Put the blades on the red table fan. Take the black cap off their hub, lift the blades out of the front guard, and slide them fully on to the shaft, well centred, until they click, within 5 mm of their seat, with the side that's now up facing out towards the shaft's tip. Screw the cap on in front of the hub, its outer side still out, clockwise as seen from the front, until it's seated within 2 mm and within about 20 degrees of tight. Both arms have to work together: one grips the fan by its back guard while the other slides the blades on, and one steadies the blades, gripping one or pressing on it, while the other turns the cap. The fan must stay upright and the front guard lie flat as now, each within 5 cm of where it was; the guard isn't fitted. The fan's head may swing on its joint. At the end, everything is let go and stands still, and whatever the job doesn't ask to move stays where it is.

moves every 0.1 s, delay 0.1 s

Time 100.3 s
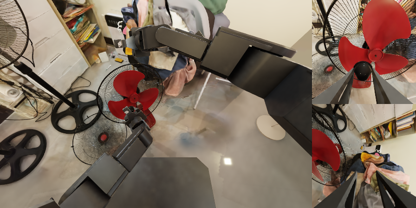C560 R475584376450555566490420559045e568543310 L469648331456537582580476555043e446605238

R483558491503503497500 L514518535498498500490
R486537495503502498500 L501518521497499501490
R488524495 L495517511496498501490
R490511496 L501511502497499499490
R491505496 L505507498e502497505
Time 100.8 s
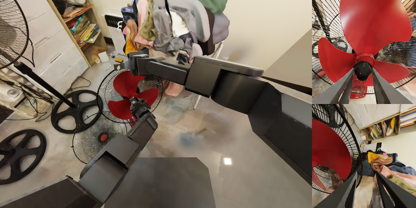C560 R471603375454553572491417555045e559554307 L471652345452535581579477556043e455602253

R490503495 L508502498e502498503
R490502495 L507499500
R491502495 L505500500
R496501497 L505500500
L503500499
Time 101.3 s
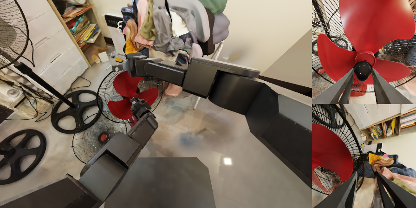C560 R469604374454553571491417555045e557555307 L472653345453537580578476557043e456602254

L503500499
L503500499
L503501499
L503500499
L503499500
L504498500
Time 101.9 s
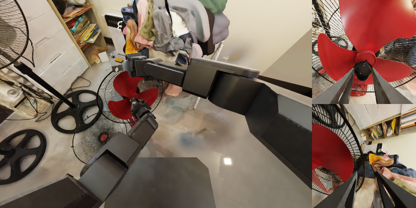C560 R469604374454553571491417555045e557555307 L472654345453537580578476557042e456602254

L502498500
hold
hold
hold
R498503504500498502500 L500498502
R496506507500496503500 L499499504
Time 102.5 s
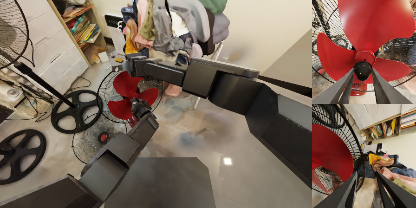C560 R468604374453552571491417555045e557555307 L472654345453537580578476557042e456602254

R495511513499496503500 L499498506501501500490
R491512515499494505500 L498499506
R491513517500494505500 L497500504501501501490
R495514519499494504500 L496501504
R500511515499498502500 L495501502
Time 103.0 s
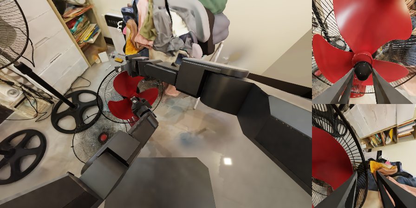C560 R463610378438548562492417555045e550554306 L473653347454536581579475556042e456601255

R504508510 L495500502e493496507
R501504503 L496500501e492496506
R498503500 L494499503
R495504497 L487500501
R495505495 L486502500
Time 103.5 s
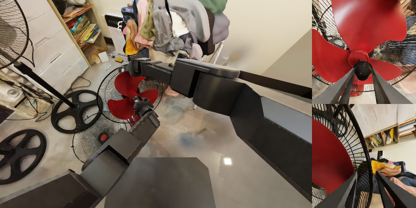C560 R465614382438547563493417555045e545554306 L476653348456536582579473555042e456601257

R497504496 L489501499
R498504496 L494501499
R498504496
R497504496
R497504495
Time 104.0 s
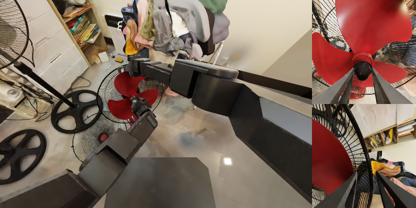C560 R464614382438546564494416554045e544554305 L472653348454535582580475555042e455601257

R498504495
R498504496
R498503496
R499503496
R500504497
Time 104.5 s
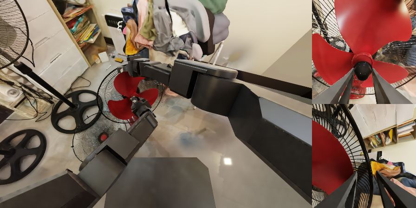C560 R463614382438546563494416554045e543554305 L472653348454535582580475555042e454600257

R500503497
R501503497
R501504497
R500503497
R501504497
R500503497
R500503497
R500503497
R500505497 L499500502
R500506497 L498501503499500500490
R501506497 L496501506
R502506498 L496500508
R503506498 L496501508
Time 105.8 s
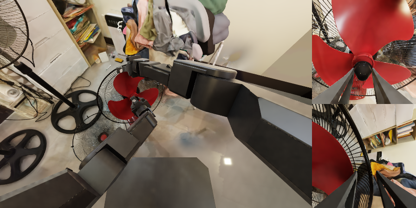C560 R463614382437545563494416554045e543554305 L471653349454535582580476555042e454600258

R503507498 L495503507
R503507498 L496502504497502504490
R503506498 L498499504494504508490
R504506498 L501498502492507515490
R504506498 L501498502491508518490
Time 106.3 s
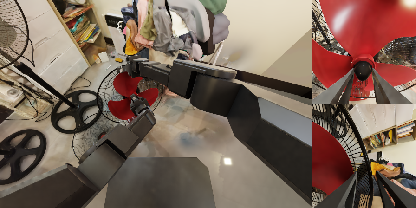C560 R462614382437545563494416554045e543554305 L470655351454537581584490552042e454598264

R503506498 L500499502490509519490e497487522
R503506498 L500498502490509519490e497487523
R504506498 L500497503491510520490
R504506498 L501498502490510520490
R504506498 L500499502490509520490
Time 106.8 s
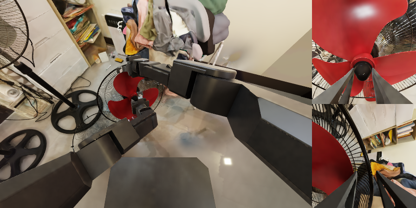C560 R462614382437545563494416554045e543554305 L470655351454538580588528537042e454592273

R503506498 L501499502491509520490
R503506498 L500499502490509520490
R504506498 L500498502490510520490
R504506498 L499498502490510520490
R503506498 L499499502491510520490
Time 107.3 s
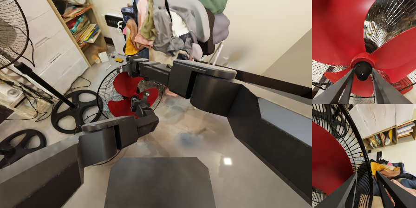C560 R462614382437545563494416554045e543554305 L470655351453538580577562516042e457586282

R503506498 L500498502491510520490
R504506498 L499498502490510520490
R504506498 L499498503490511520490
R503506498 L499498502490511520490
R503506498 L500498502490510519490
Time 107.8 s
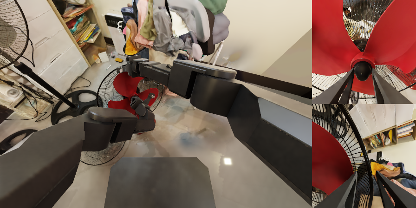C560 R462614382437545563494416554045e543554305 L470655351453537580554584493042e460581288

R504506498 L499498502491509519490
R504506498 L499497502491510519490e491493506
R503506498 L500497502490510519490e487493505
R503506498 L498498501490506515490
R504506498 L502497502490507516490
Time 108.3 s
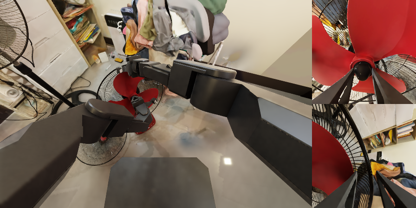C560 R462614382437545563494416554045e543554305 L469656352454536581519593469042e458577292

R504506498 L500497502490509518490
R503506498 L499497503490509518490e490491506
R503506498 L500497503490510518490e488493505
R504506498 L499498501490506515490
R504506498 L501496502492506514490
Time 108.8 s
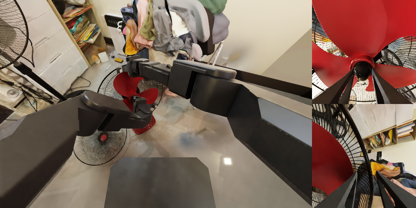C560 R462614382437545563494416554045e543555305 L469656352453537580479584450042e456573296

R503506498 L501497502494506512490
R503506498 L501497502497503507490e494499500
R503506498 L502497502e493502498
R504506498 L501498502500498497490
R503506498 L501498502
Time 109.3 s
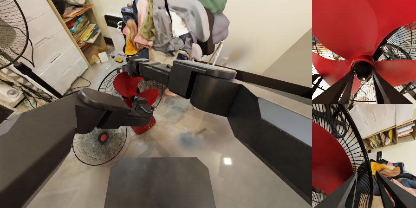C560 R462614382437545563494416554045e543555305 L469656352454536581466577447042e455571297

R503506498 L501497502
R503506498 L500497502
R503506498 L501497502
R504506498 L501498502
R504506498 L501498502
R503506498 L500497501
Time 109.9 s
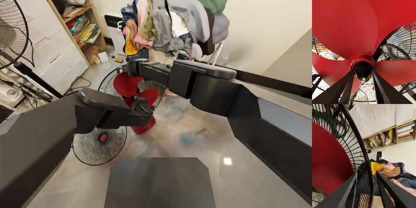C560 R462614382437545563494416554045e543555305 L469656352454536581467578446042e455571297

R503506498 L500498501
R504506498 L501498502
R504506498 L500498501
R503506498 L500498501498502506490
R503506498 L500498501494505512490
R503506498 L501498502490509518490
R503506498 L501497502489511522490e501495503
R503506498 L502497503489511524490e502497502
R503506498 L500499501489507521490
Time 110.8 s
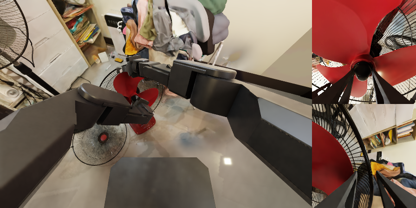C560 R462614382437545563494416554045e543555305 L469656352455537581440555442042e456568299

R503506498 L501498502490508519490
R504506498 L500498503492508517490
R504506498 L499498504497505510490e502501499
R503506498 L499497505500502505490e498503497
R503506498 L497499503
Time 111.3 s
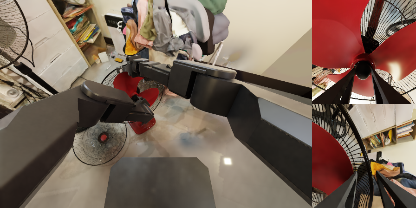C560 R462614382437545563494416554045e543555305 L470656351454537581424530443040e459567300

R504506498 L497498503
R504506498 L496498503
R503506498 L496498503
R503506498 L496498503
R504506498 L496499503
R504506498 L497498503
R503506498 L496498503
R503506498 L497498503
R503506498 L496498503
R504506498 L497499503
R503506498 L497499503499502506490
R503506498 L496498503496504511490
R503506498 L497498504492507517490
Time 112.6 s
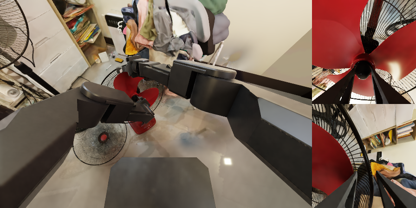C560 R462614382437545563494416554045e543555305 L470655351454538580421525443039e459568299

R503506498 L497498504491509521490e509501498
R504506498 L496498505493508519490e506505496
R504507498 L495499504495503513464
R503507498 L496498505498502508465
R504507498 L496498505501501504466
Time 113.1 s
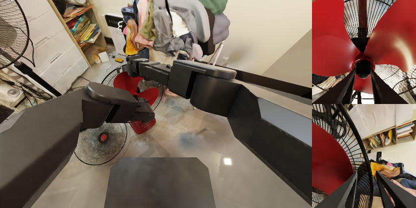C560 R462614382437545563494416554045e543555305 L471656351454538581412498452035e462568299

R504507498 L495498505501501503490
R504507498 L495498505501500503490
R504507498 L495498505501500503490
R503507498 L496498505501501503490
R504507498 L496498505501501503490
R504507498 L495498505501500503490
R504507498 L495497505501500503490
R504507498 L495497505501500503490
R504507498 L496498505501500503490
R504507498 L496498505
R504507498 L496498505501501503490
R504507498 L495498505501501503490
R504507498 L495498505501500503490
R504507498 L496498504501500503520
R504507498 L498498502501501503520
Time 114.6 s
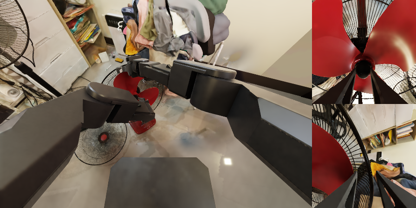C560 R462614382437545563494416554045e543554305 L471656351454538581412496452035e462567299

R503503499 L500497498501501502518
R502500500 L507498490e489508495
R501496501 L513499476e482511493
R500492503 L517502461496498498500
R505486498 L526504450495501498500
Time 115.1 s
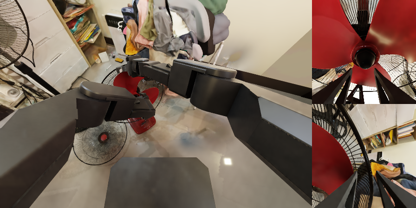C560 R462614381437547562492417555045e545554305 L471648352451530582413496450053e457568299

R511481493 L531501448495503497500
R520476486501498502500 L529498452495503497500
R530474487 L523498455495502498500
R531469484502500503500 L518502464496502499500e475546456
R525462482503499504500 L509516460491495494500e485537462
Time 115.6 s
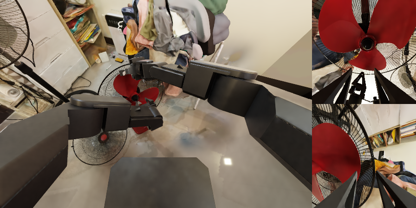C560 R472612372440551562489418557045e559556306 L481643335452531582413495451053e450575293

R514462486503498505500 L508507479497501498500
R509467493503499505500 L507502490498501498500
R506475502502500503500 L504501494
R506480507502501503500 L503502494e498507492
R507480512503502502500 L503502494e498507492
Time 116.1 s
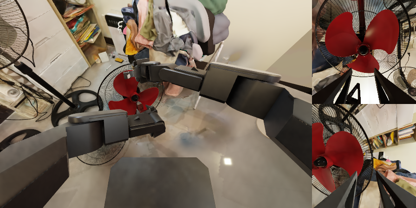C560 R474606365437550559489418557045e571557304 L482644332453533582413495452053e447582285

R507481512503502502500 L504505490
R507481512503502503500 L504507489
R507481512503502502500 L502504494
R507486510502502501500 L502501497
R503489506 L502500499
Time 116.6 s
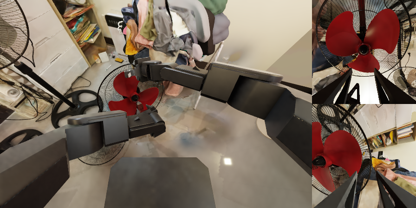C560 R476605366437549560490418557045e572557304 L483644331453534581413495451053e446583284

R500491505
R500494503
R501498501
hold
hold
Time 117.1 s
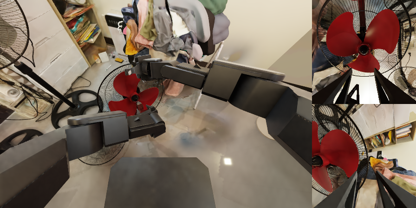C560 R476603367437548561491417556045e573556305 L483645330453534581412495452053e446583284

hold
hold
hold
hold
hold
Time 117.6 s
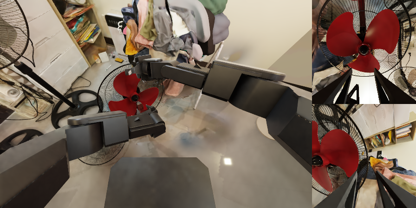C560 R476603367437548561491417556045e573556305 L483645330453534581412495452053e446584284

hold
hold
hold
hold
hold
